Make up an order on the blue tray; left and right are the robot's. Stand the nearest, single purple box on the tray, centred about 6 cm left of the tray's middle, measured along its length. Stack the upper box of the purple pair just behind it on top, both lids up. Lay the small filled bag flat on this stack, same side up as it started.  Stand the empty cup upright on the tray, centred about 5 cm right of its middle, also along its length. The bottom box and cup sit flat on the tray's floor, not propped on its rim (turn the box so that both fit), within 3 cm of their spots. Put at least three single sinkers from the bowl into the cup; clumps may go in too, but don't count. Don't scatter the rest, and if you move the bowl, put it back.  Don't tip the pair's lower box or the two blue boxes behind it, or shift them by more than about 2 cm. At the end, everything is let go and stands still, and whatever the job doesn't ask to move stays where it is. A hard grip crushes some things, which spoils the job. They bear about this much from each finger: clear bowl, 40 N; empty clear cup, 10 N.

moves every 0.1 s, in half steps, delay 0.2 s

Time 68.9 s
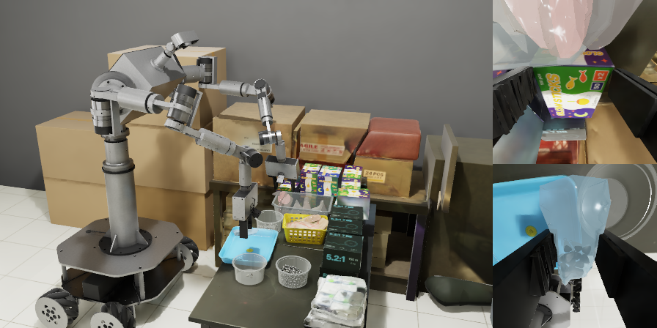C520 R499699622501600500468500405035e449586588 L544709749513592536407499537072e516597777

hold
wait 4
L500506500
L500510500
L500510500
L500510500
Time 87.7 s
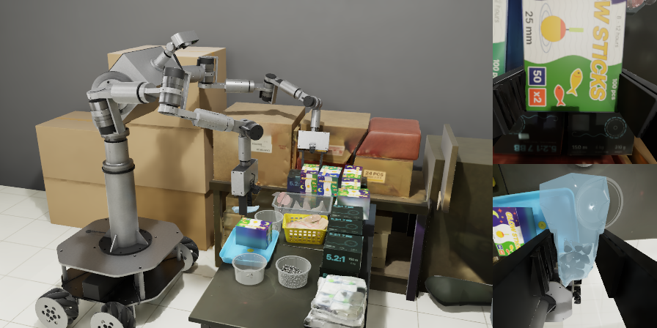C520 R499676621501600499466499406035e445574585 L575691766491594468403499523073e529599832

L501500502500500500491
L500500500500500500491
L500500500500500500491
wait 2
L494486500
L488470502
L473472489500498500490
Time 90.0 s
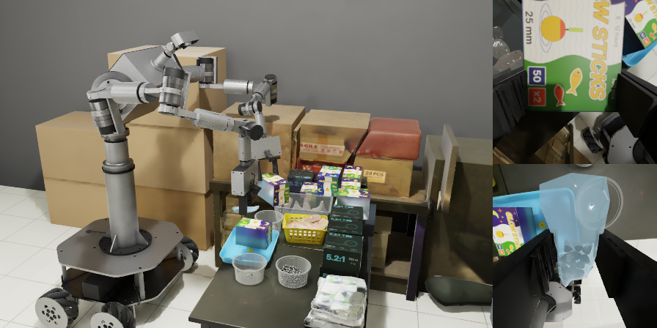C520 R499676621501600499466499406035e445574585 L521682710516595473416499446070e525595797

L430498389499454498490
L429500392500454500490
L435504402498462501490
L443508412497468499490
L466520442499482498490
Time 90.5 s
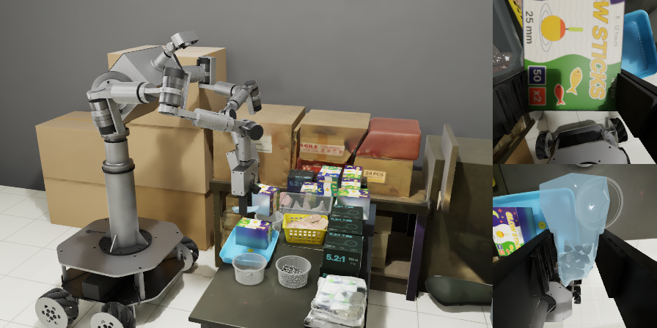C520 R499676621501600499466499406035e445574585 L506682683527594482445500417070e504595763

L480528467
L495516487
L497502497
hold
hold
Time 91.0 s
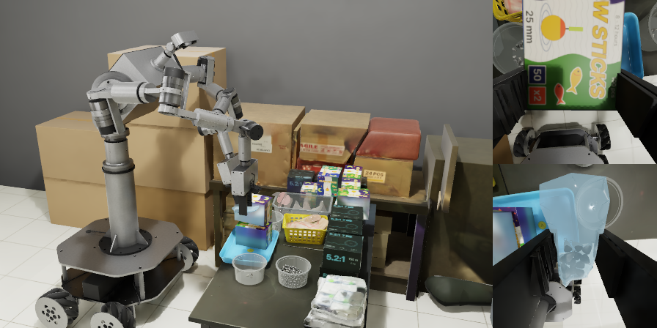C520 R499676621501600499466499406035e445574586 L497687669530594486457500410070e482601749

R503502520 L499510498500496500490
R509504542 L499522496497492499490
R518506572502502499500 L497522499
R523510594502504499500 L498516501
R524510608500504500500 L498512501
R524512615500504500500 L498510501
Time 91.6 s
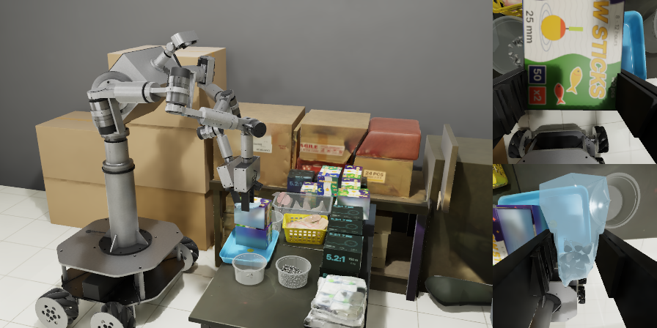C520 R502677633501600500464500407035e450575593 L497690669531594486460499408070e480604749

R522514603 L500506500
R519516587501502502500
R514524561
R509530543
R504526522
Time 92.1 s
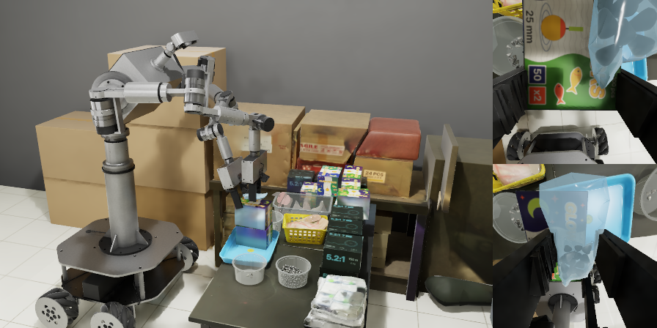C520 R508681660501600500461501408035e459580613 L497691669532594485460499408070e479604749

R501520508
R501510502
hold
hold
hold
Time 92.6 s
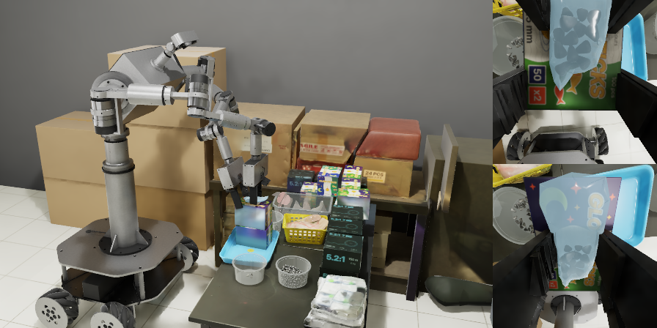C520 R509686664500600500461500408035e461584619 L497691669531594485460499408070e479604749

R500510500 L500498500500498500514
R500518500
R500510500
hold
L502494499
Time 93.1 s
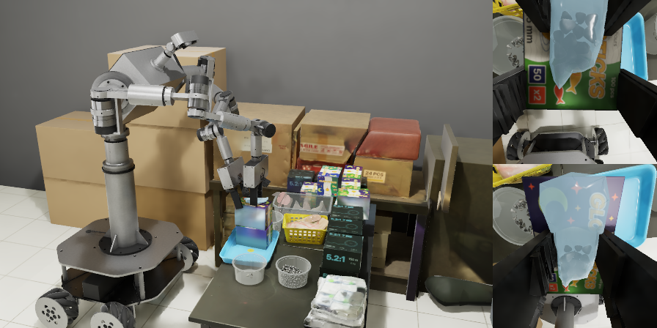C520 R509687664500600500461501408035e461585619 L498692669531594485461499408073e479604748

L500490500
L498488501
L500486500
L501486497
L501486497
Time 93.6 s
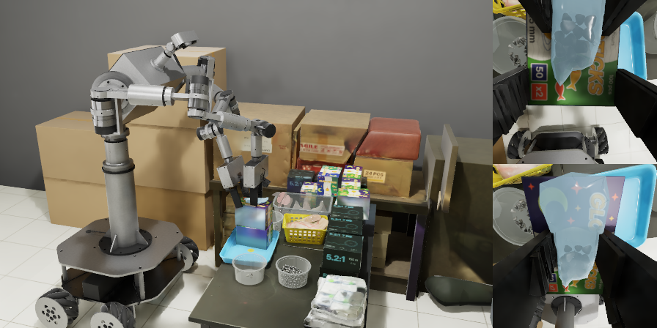C520 R509687664501600500460501408035e461585619 L497691669531594486461499408073e479604749

L500486500
L500486500
L502486499
L502486499
L500474500
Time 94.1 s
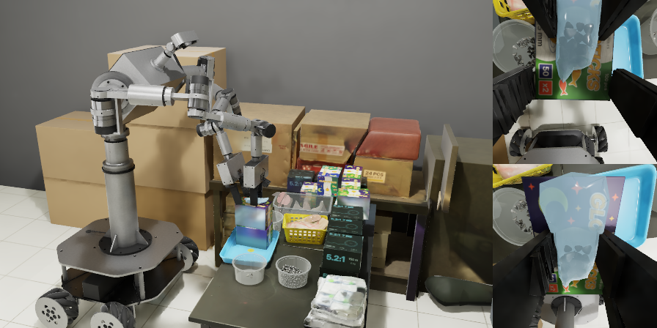C520 R509687664501600500460501408035e461585619 L497687670531594486461500408073e481602749

L500460500
L481468518
L461480540
R500492500 L460484559
R498484501 L461484569501502502500
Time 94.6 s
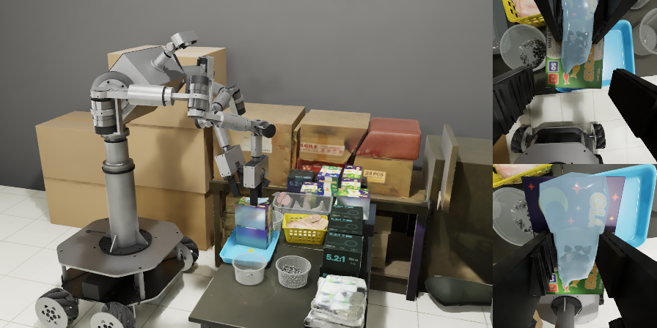C520 R509687664501600500460501408035e461585619 L494680672531594486461499408073e487596751

R500490500500500500523 L479478590504504505500
R502498499499500498523 L499472609505506507500
R500478500500500500505 L506472606503504508500e578470570
R497456499 L506472600503504508500e565472568
R499450492 L507478572504502505500
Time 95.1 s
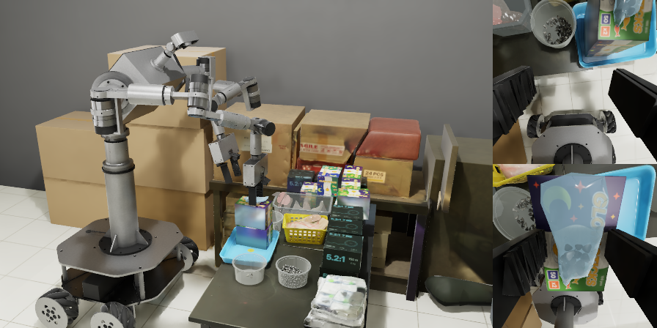C520 R509685664501600500461500408058e461583618 L487674697527596488458500409073e504590763

R498448484 L504488545501500504500
R487470447 L501494521
R477494413 L501498504
R472510382
R470516369
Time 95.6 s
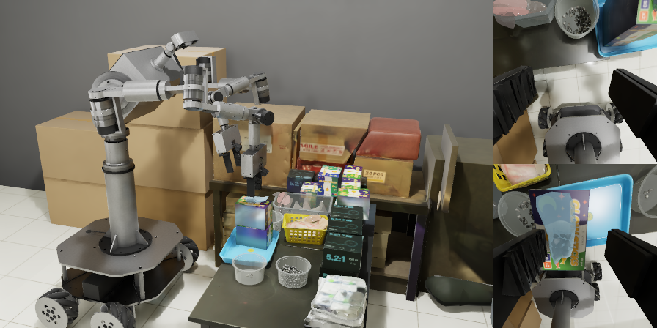C520 R506675656501600501461501408058e457576610 L488671711523597489457500410073e514587773

R475530373502498499495
R483540381504494499495
R486556384506494498491
R488568385508494497495
R488574383508492499491
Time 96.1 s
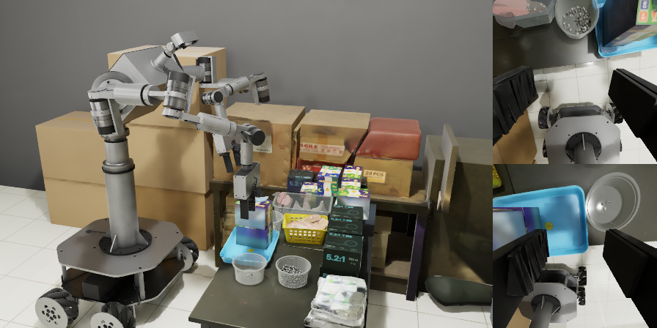C520 R501683623502600503466503406051e446578586 L488670711523597489457500410073e514587773

R490576384508492499495
R491576403506496498491
R490574425504496499495 Le500512500
R493560462503498501491 Le501514502
R495548491501502502495
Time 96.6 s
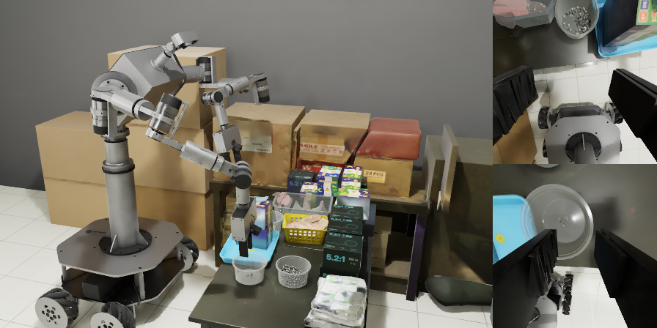C520 R499703594504599509474510404036e437590575 L488670711523597489457500410073e514587773

R498526501500500500496
R498508501
hold
hold
hold
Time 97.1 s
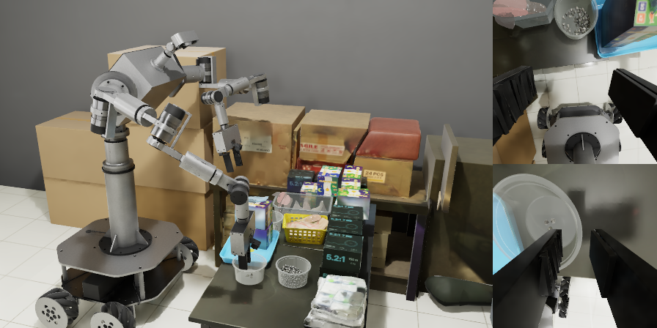C520 R498711591504599510474511404027e438597576 L488670711523597489458499409073e514588774

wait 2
R500514500
R503528501
R501540504
R501546502
R498536501
R498526501
R499514503500500500479
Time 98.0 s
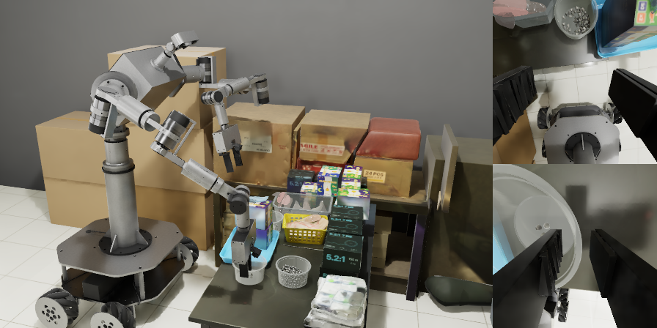C520 R499719591504599510474511404027e439602579 L488670711523597489458499409073e514588774

R498504501498500501479
hold
hold
hold
hold
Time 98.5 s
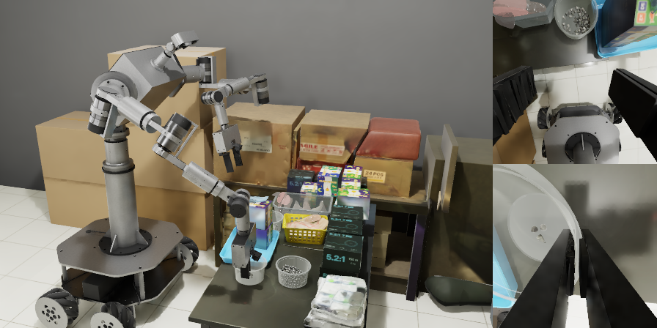C520 R499722591504599510474510404004e440603580 L488670711523597489458500409073e514588774

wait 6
R500478500
R500456500
R503446503
R501444508
R495462538
R488480566502496499500
R482492585502494499500
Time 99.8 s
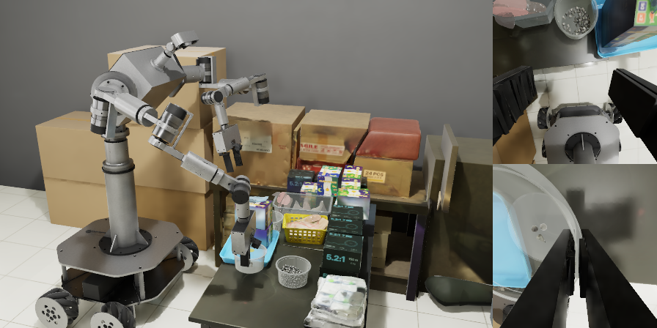C520 R499711594504599509474510404004e439596577 L488670711523597489457500409073e514588774

R481496594500494500500
R482502592500494500500
R487506581500494500500
R495514557
R504522535
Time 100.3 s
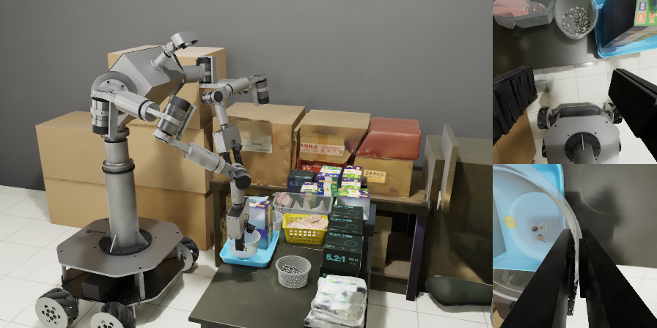C520 R494709615504599510476511403004e442592580 L488670711523597489457500409073e514588774

R502514516
R499504504
hold
hold
R504512505
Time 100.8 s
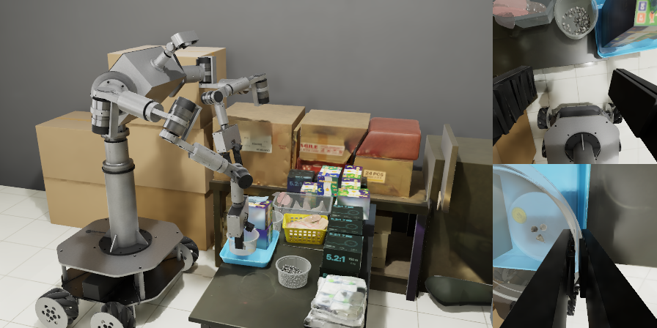C520 R494712623503599510479510403004e445594584 L488670711523597489457500409073e514588774

R508524510
R506526511
R506528511
R505522509
R500516506
R501514504
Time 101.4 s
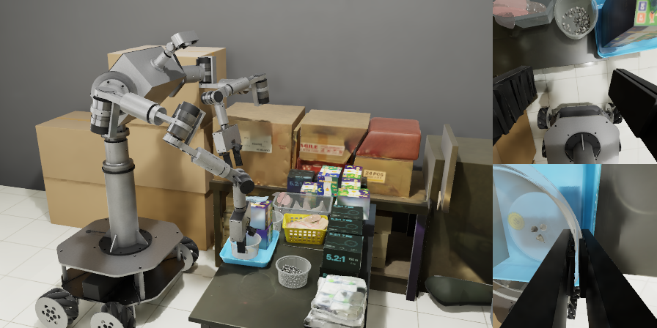C520 R496718625503599510478510403004e447598588 L488670711523597489457500409073e514588774

R501514502
R499508503
hold
hold
hold
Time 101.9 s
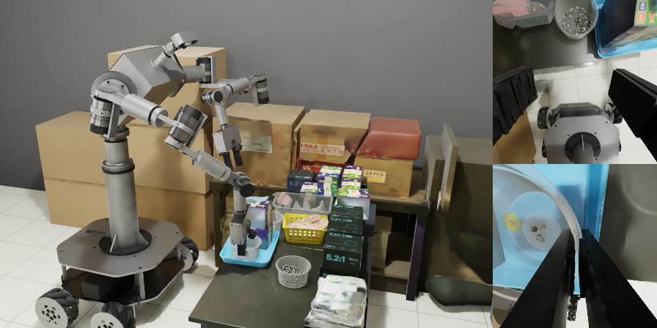C520 R496721626503599510479510403004e448601589 L488670711523597489457500409073e514588774

R500500500500500500515
R500500500500500500515
hold
hold
hold
hold
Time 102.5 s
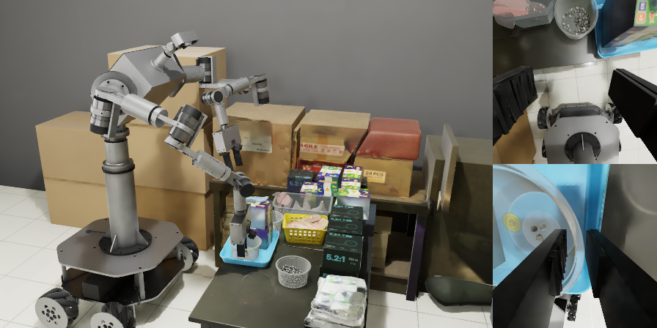C520 R496721626503599510479510403018e448601589 L488670711523597489457500409073e514588774

R499484498
R501466496
R500456494
R499454492
R489450483497502499525
R478448474494502500525
R466436459492504501500
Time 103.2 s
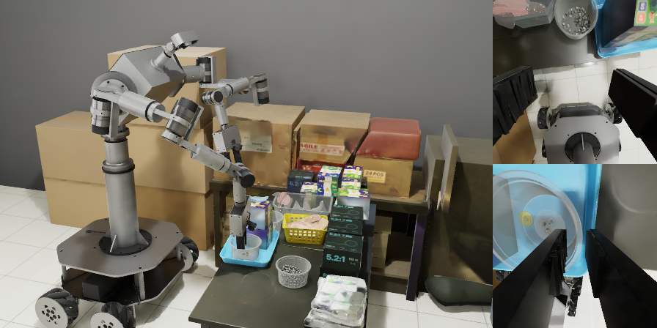C520 R495713626503599510479511403018e447595586 L488670711523597489457500409073e514588774

R456424450492504501500
R459428451492504501500
R465436455492504501500
R476454468
R486470479497502499500
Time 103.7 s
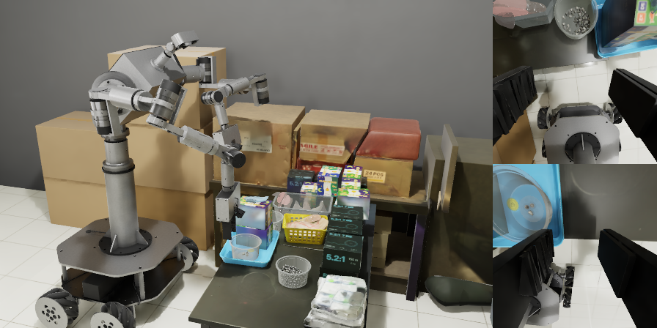C520 R484694614501600502475502403044e438580576 L488670711523597489457500409073e514588774

R492486490
R502496499
hold
hold
hold
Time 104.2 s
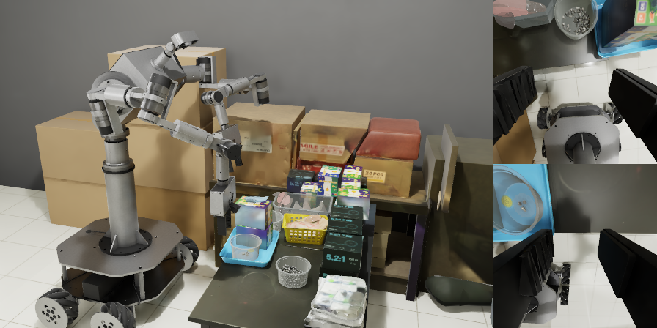C520 R481689610501600500474500403044e433576572 L488670711523597489457500409073e514588774

hold
hold
hold
hold
hold
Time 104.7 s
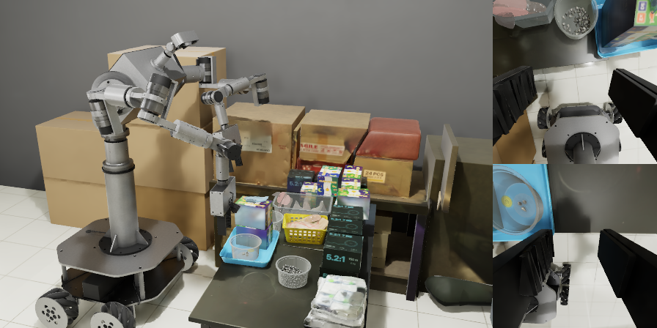C520 R481689610501600500474500403044e433576572 L488670711523597489457500409073e514588774

hold
hold
hold
hold
hold
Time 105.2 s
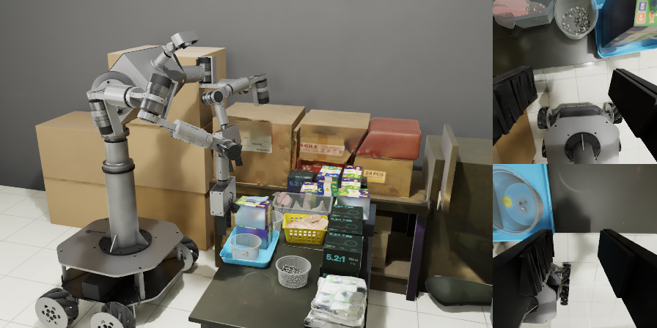C520 R481689610501600500474500403044e433576572 L488670711523597489457500409073e514588774

done
